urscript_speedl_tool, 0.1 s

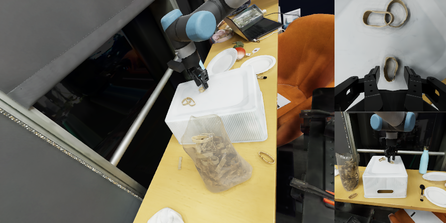R -45 398 623, 0 100 0, -48 0 87, 44. Camera 583, -31 57 76, 88 48 0

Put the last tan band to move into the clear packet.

speedl(in_tool([-0.001, 0.000, 0.013, 0.00, 0.00, 0.00]), a=5)
rq_move(124)
